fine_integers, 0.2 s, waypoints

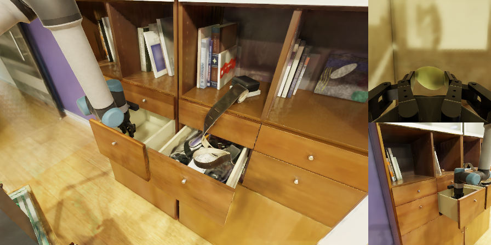R 559 132 105, 9 2 -100, 18 -98 0, 47. Camera 205 -594 708, 61 55 -57, 68 -73 1
55878,13203,10514,-31142,-2889,-1358,4719

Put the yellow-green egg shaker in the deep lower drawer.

55163,13534,5725,-31146,-2907,-1350,756
